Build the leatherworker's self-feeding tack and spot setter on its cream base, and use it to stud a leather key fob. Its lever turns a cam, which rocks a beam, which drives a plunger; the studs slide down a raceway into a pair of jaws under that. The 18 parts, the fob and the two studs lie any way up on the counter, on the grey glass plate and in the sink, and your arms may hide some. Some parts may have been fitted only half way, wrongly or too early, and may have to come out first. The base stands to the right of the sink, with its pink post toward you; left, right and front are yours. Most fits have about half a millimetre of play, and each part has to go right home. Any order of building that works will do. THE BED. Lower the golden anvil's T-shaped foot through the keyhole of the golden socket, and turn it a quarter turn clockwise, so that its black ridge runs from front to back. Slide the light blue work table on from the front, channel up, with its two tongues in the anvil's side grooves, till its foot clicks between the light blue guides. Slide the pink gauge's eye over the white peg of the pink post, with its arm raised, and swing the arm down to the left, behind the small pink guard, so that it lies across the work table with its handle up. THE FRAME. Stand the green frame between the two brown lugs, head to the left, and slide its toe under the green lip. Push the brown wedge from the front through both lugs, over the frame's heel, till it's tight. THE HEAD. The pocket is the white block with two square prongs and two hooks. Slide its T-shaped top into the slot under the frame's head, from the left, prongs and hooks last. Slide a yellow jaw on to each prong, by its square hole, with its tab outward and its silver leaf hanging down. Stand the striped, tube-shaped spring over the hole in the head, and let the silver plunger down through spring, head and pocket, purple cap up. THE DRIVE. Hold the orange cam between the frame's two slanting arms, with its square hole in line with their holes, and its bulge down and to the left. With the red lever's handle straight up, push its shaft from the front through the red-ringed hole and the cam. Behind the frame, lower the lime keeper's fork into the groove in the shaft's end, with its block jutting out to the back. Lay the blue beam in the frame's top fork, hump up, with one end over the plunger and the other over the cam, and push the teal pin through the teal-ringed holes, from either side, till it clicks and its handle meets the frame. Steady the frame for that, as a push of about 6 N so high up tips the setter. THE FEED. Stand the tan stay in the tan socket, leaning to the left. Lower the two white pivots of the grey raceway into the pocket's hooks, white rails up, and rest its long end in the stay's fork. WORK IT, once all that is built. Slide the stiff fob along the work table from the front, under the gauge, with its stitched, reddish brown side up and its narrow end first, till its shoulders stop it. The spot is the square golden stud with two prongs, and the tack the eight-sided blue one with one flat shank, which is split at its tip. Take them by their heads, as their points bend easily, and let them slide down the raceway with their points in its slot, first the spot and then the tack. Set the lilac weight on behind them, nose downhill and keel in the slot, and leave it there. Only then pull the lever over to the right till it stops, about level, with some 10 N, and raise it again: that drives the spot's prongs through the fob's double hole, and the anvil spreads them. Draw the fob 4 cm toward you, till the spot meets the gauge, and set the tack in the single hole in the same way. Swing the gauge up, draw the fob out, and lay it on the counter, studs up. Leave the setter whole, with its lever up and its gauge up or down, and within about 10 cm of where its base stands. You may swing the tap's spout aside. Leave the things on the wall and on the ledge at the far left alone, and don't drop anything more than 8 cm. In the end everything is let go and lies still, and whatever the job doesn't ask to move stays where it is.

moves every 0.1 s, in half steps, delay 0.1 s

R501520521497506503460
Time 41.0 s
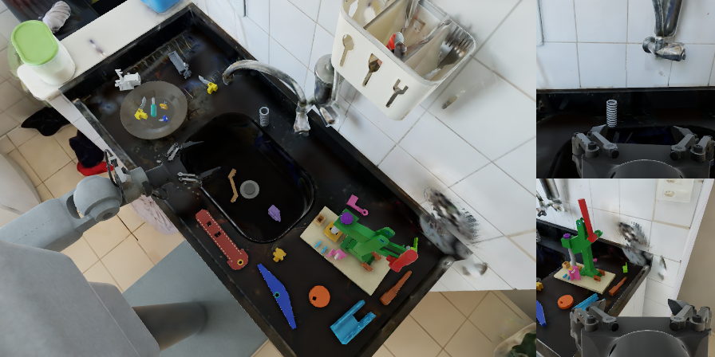C570 R575658178527556578595498469090e466638108 L465698340581526552555497416089e333677250

R503542544493510507460
R496552558490510507460e493478493
R496532539494506503477e493468490
R491540538493504507489
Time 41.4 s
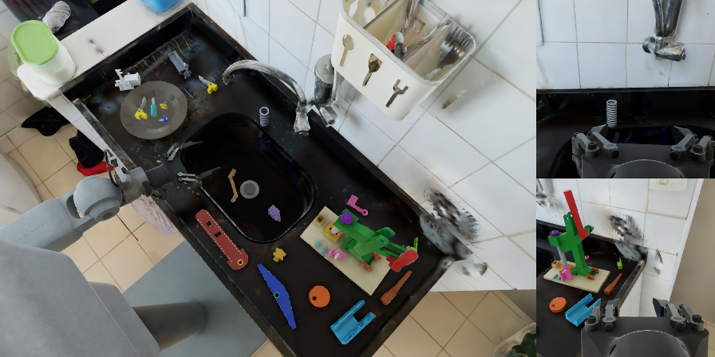C570 R576665186531560574593499463045e465637108 L465698340581526552555497416089e333677250

R500548544491510508500
R496552561490510507500
R494530544494504503500e510472493
R494530544496504504500e516460491
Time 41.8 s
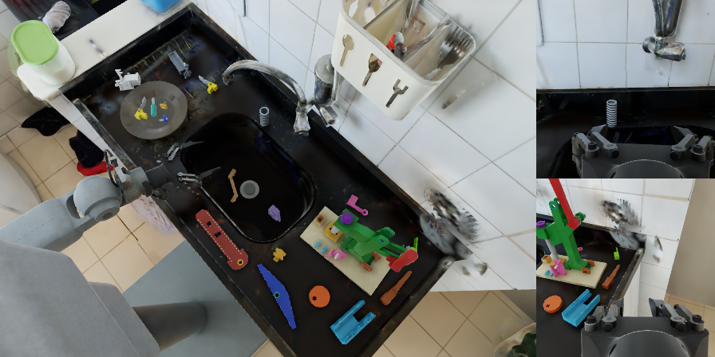C570 R576673194533565568590501456038e467635107 L465698340581526552555497416089e333677250

R498550542490510507500
R493556561491508508500
R495532545496504504500e528474498
R497530544496504504500e534464498
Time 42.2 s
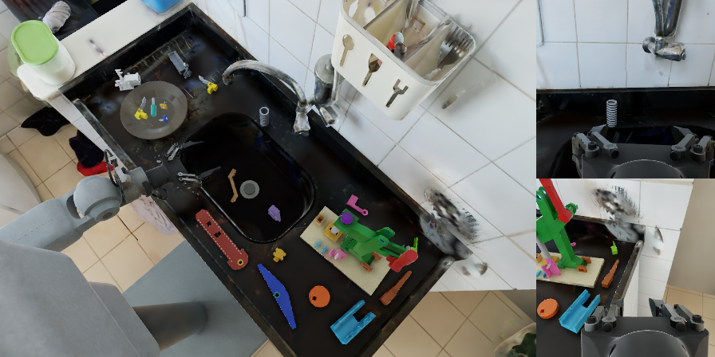C570 R576681202535569563587502450038e471631107 L465698340581526552555497416089e333677250

R497548544490508507500
R493554561488508508500
R494532544494504505500e549460506
R491536544494504505500
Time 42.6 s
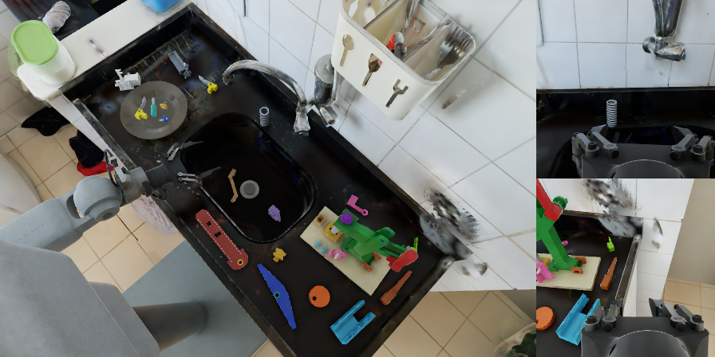C570 R577689211536573557583503444038e480625108 L465698340581526552555497416089e333677250

R500548544491510505500
R493552563490508507500e582470527
R495532545494504505500e564462522
R491538544491502505500
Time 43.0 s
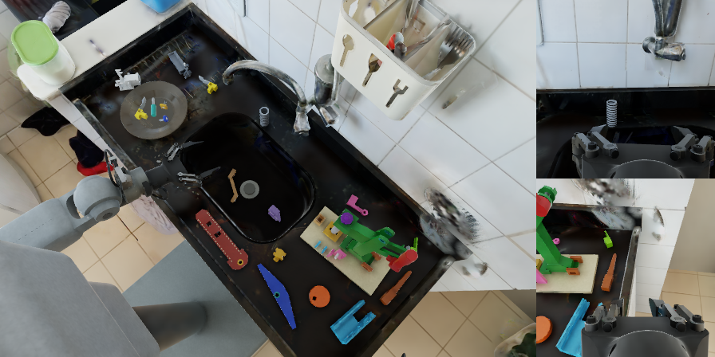C570 R577697219538577551578503438038e492620111 L465698340581526552555497416089e333677250

R500546544491508505500
R496552561490508507500
R498534542493504504500e566476539
R498532545493504504500
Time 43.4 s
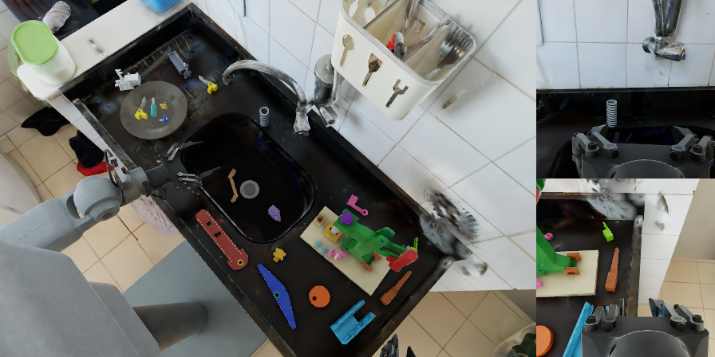C570 R577705227537581544574502433038e506615118 L465698340581526552555497416089e333677250

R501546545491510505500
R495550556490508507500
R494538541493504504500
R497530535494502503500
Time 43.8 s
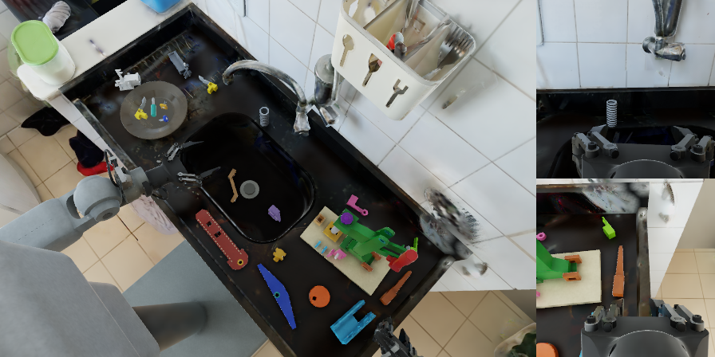C570 R577712236537585538569502428038e519612129 L465698340581526552555497416089e333677250

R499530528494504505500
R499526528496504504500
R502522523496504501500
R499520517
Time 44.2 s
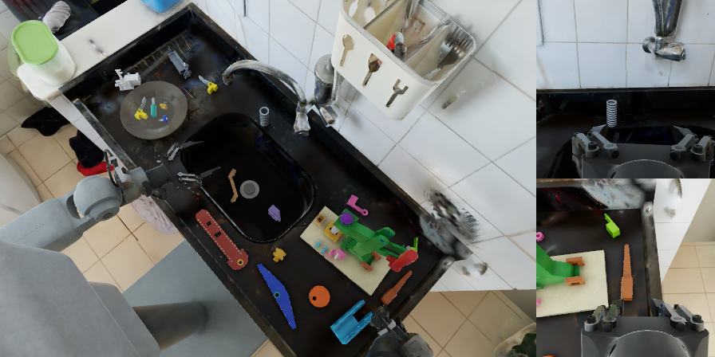C570 R577717241536587534567501426038e526610137 L465698340581526552555497416089e333677250

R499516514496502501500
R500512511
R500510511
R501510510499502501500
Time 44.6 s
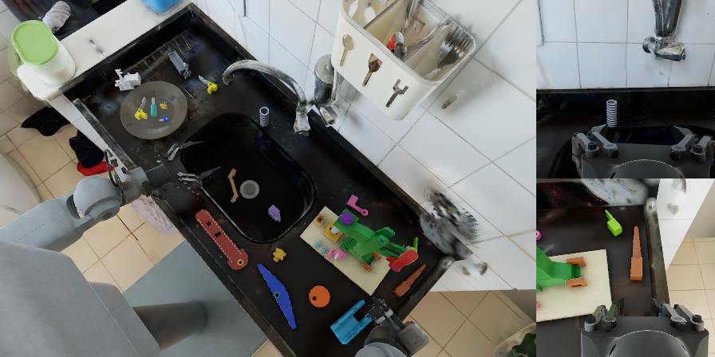C570 R577720244536588532566500425038e530610142 L465698340581526552555497416089e333677250

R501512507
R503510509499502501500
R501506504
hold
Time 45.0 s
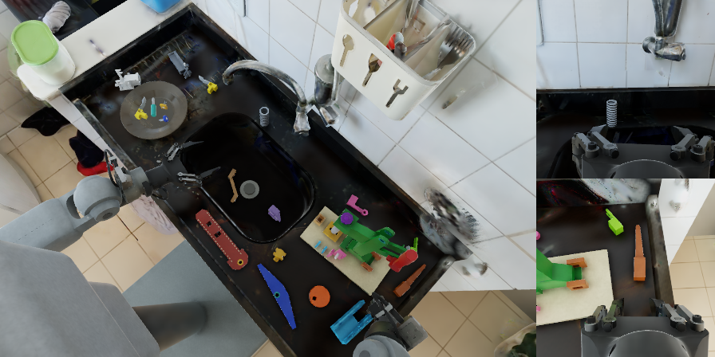C570 R577722246536588531565501424038e532610145 L465698340581526552555497416089e333677250

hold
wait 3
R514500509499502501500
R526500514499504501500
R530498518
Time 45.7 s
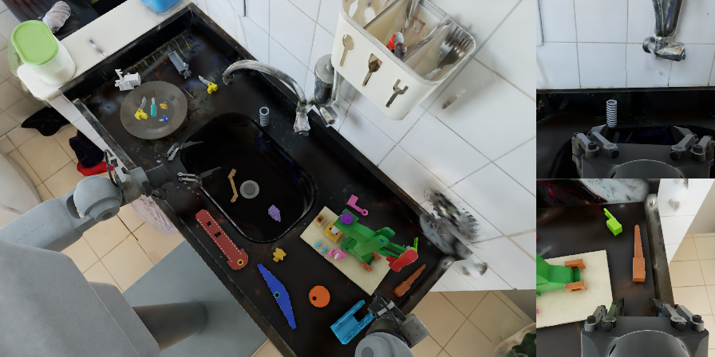C570 R579722246535589530564501423038e533610147 L465698340581526552555497416089e333677250

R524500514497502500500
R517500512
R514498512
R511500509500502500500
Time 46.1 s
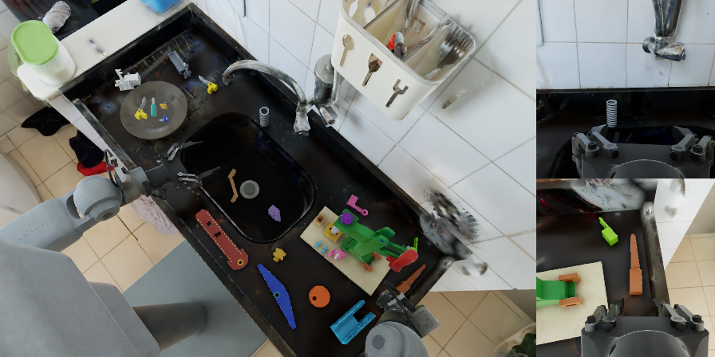C570 R583722249536589528562500422038e535610151 L465698340581526552555497416089e333677250

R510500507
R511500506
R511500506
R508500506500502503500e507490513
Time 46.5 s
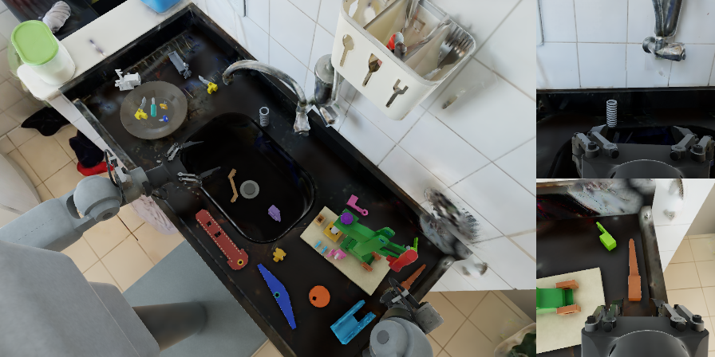C570 R586722250536589528562500421038e536609153 L465698340581526552555497416089e333677250

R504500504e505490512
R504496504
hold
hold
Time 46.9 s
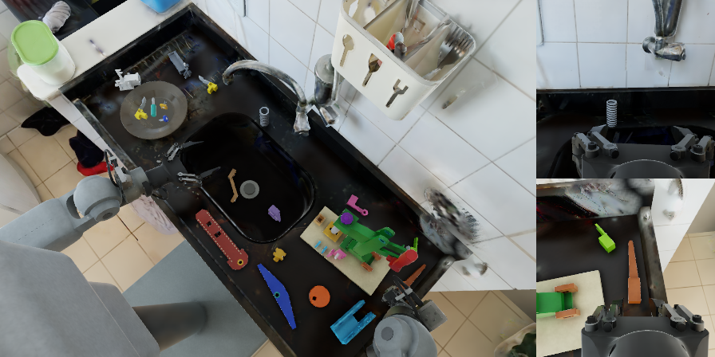C570 R586722250535589527561500421038e537608155 L465698340581526552555497416089e333677250

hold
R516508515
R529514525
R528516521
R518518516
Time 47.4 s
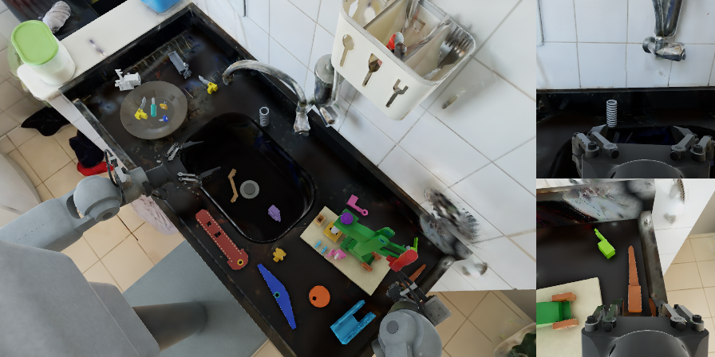C570 R590724253535589527561500421038e538609158 L465698340581526552555497416089e333677250

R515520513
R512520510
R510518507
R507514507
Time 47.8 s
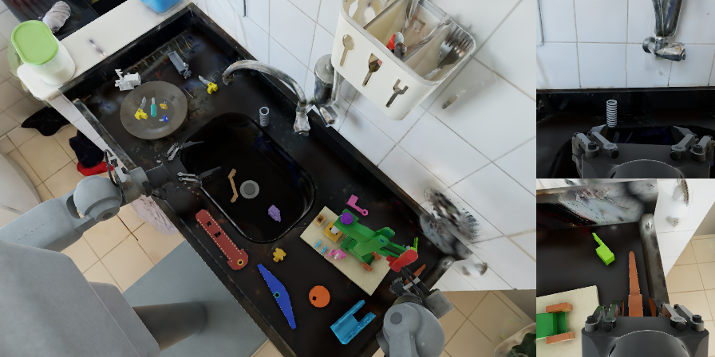C570 R593727256535589528561500421038e540609163 L465698340581526552555497416089e333677250

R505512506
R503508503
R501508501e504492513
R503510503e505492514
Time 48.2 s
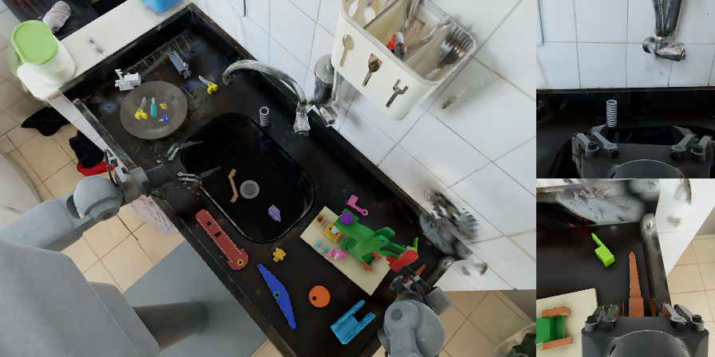C570 R594729257535589528561500421038e541610165 L465698340581526552555497416089e333677250

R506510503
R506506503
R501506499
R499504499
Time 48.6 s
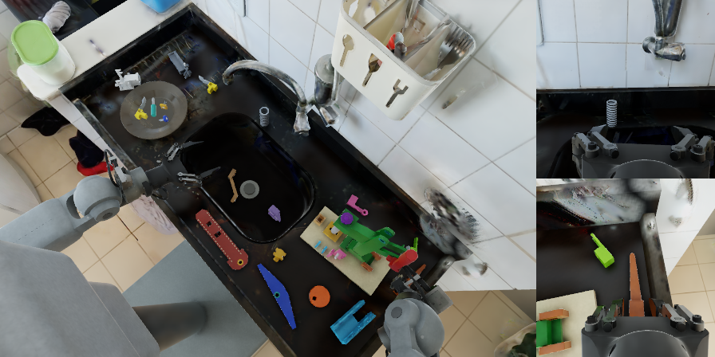C570 R595730257535589528561500421038e541609167 L465698340581526552555497416089e333677250

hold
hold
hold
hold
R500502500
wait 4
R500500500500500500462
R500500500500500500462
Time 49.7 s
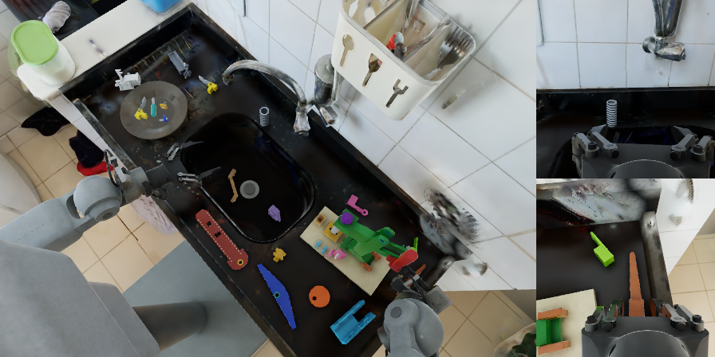C570 R595731257535589527561500421032e541609167 L465698340581526552555497416089e333677250

R500500500500500500473
R500500500500500500481
R500500500500500500481
R500500500500500500481
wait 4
R500492500
R500484500
R500464500
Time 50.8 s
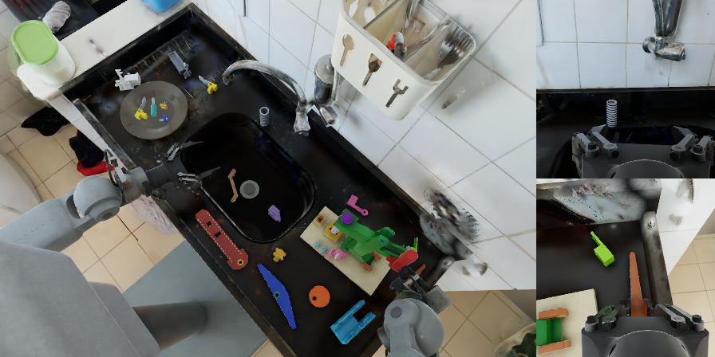C570 R595730257535590527561500421020e541609167 L465698340581526552555497416089e333677250

R503448500
R474438483501498499490
R445436464501496499490
R428452460501494499490
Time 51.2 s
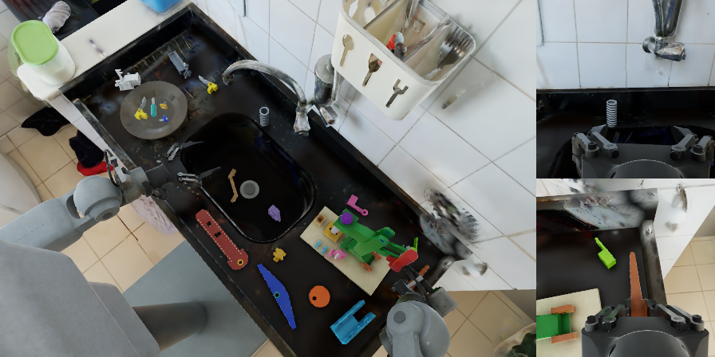C570 R591721255535590527562499422020e539607161 L465698340581526552555497416089e333677250

R435462468501494499490
R439472475501494499490
R436482483503492497490
R427492492503490497490
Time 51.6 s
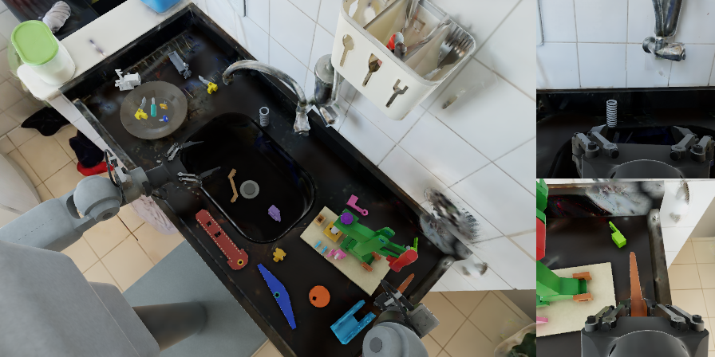C570 R578715249535589529566498425020e533606148 L465698340581526552555497416089e333677250

R428498493501490499490e484498474
R432512500501490499490e491498487
R437520506504490499490
R437526506503490500490
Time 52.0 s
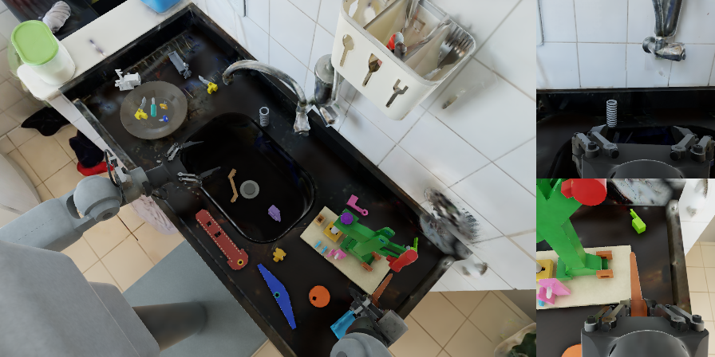C570 R565715249535588533571498430020e531607144 L465698340581526552555497416089e333677250

R456520500501494501490
R472524499
R480526499500498500490
R476530498500496500490
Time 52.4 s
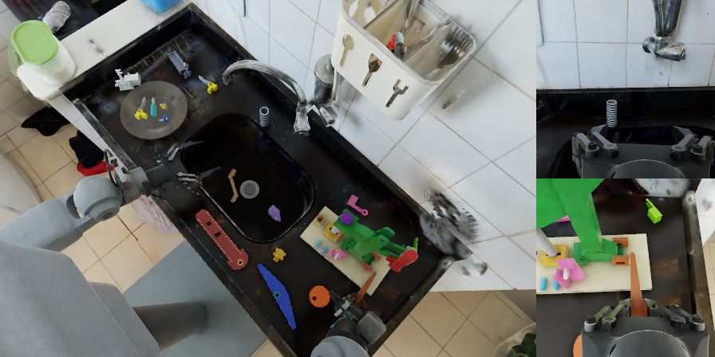C570 R558720249534587536573499432020e531608144 L465698340581526552555497416089e333677250

R479524501
R482520498
R486514499500498503490
R490512501
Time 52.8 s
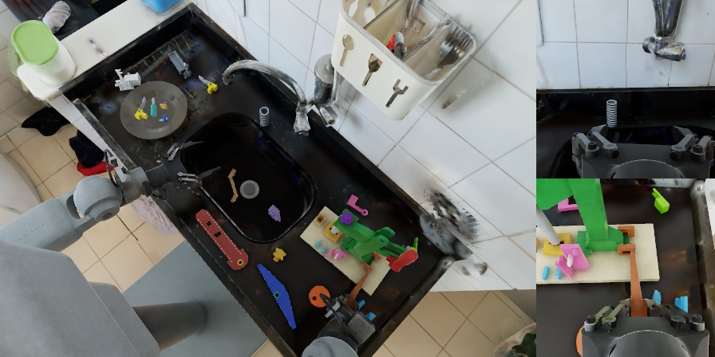C570 R555724249533587537574500433019e532608146 L465698340581526552555497416089e333677250

R493512501
R492512500501498499490
R493510498
R492510497
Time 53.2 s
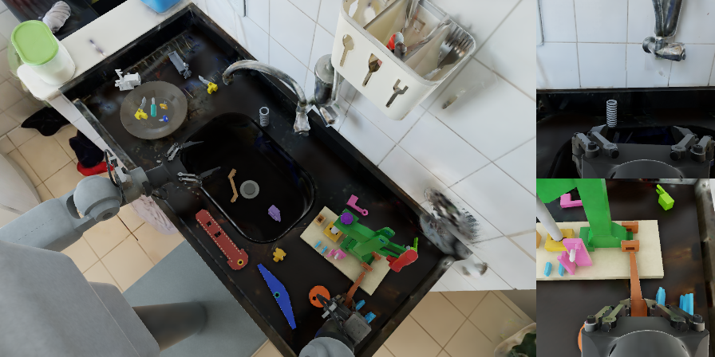C570 R553726250533587538575500434019e532609146 L465698340581526552555497416089e333677250

R494504500
hold
hold
hold
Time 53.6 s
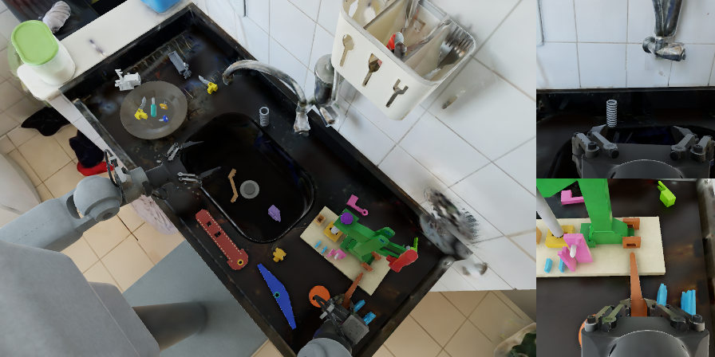C570 R553727249533587538575500434019e533609147 L465698340581526552555497416089e333677250

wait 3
R504500504
R508500509501500499490
R512500513503502497490
R509500513504502499490
R505500509
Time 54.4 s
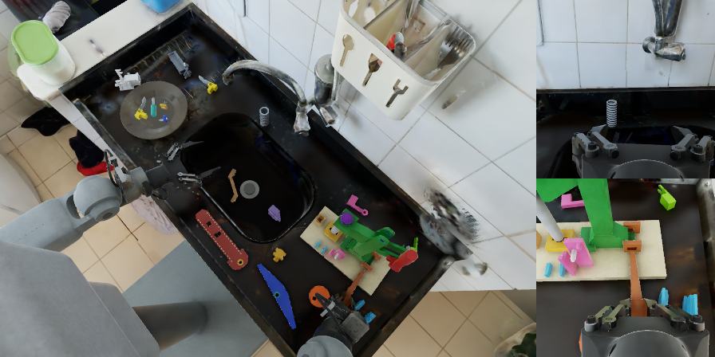C570 R554727251534586539575501434019e533609148 L465698340581526552555497416089e333677250

R505500506
R505498506
R507498507
R508500509
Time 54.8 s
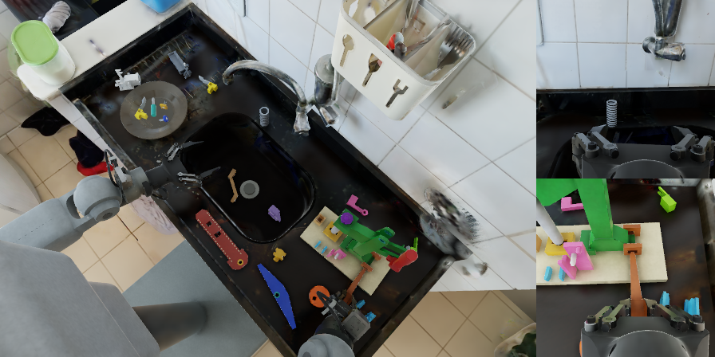C570 R554727252534586539574501433019e534609149 L465698340581526552555497416089e333677250

R508500509
R508498509
R505498506
R504498504
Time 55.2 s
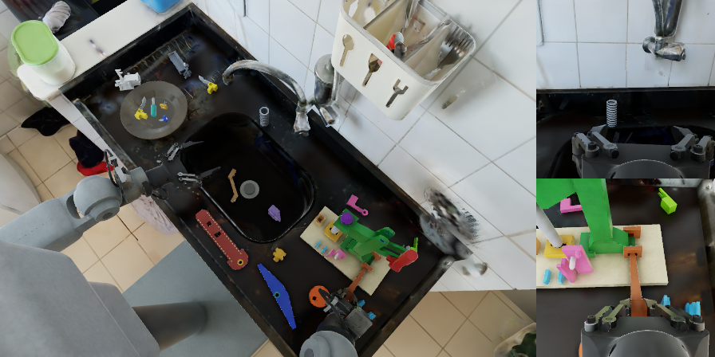C570 R555728253534586539574501433019e535609151 L465698340581526552555497416089e333677250

R503498503
R503498503
R503498503
R503498503
hold
R510498510
R516498520
R520498525
R520500525
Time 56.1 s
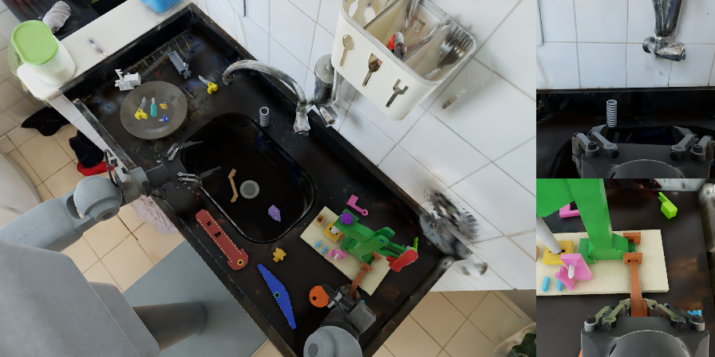C570 R558727256534586539574501433020e536608153 L465698340581526552555497416089e333677250

R520500525
R519500526
R516500523
R512500519
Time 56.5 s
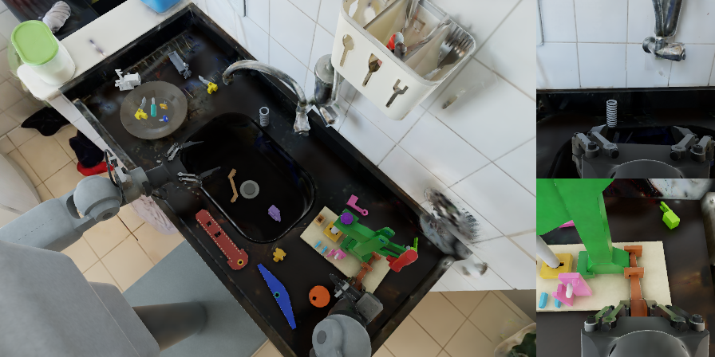C570 R561727261534585539574501433020e538608158 L465698340581526552555497416089e333677250

R512502516
R512502516
R509502513
R507502510
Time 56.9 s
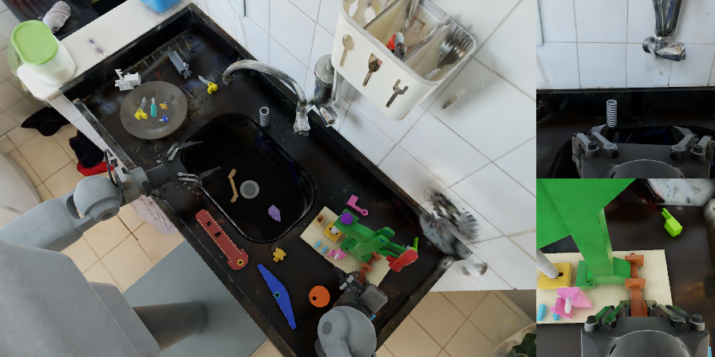C570 R564727264534585539574501433020e539608161 L465698340581526552555497416089e333677250

R510500510
R509500513
R511500515
R512500516
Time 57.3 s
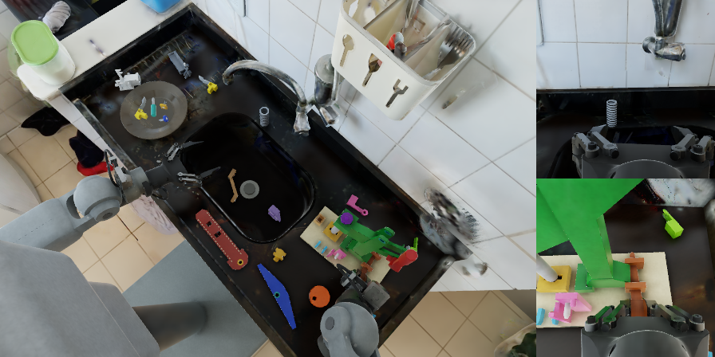C570 R565727265534586539574501433020e540608162 L465698340581526552555497416089e333677250

R511500515
R511500515
R507498510
R503498506
R503498506
R501498501
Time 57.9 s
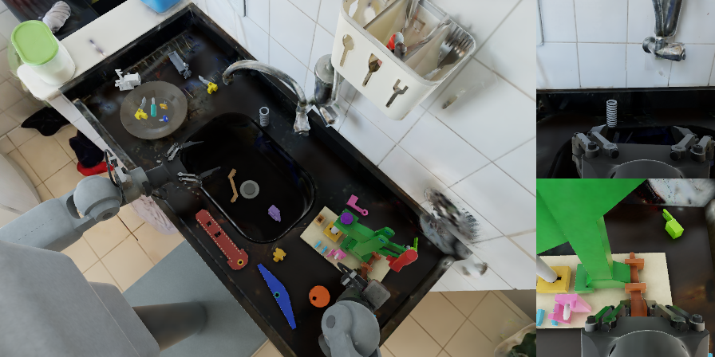C570 R565727265533586538574501433019e540608163 L465698340581526552555497416089e333677250

R499498499
R497498497
R497500500
R499500499
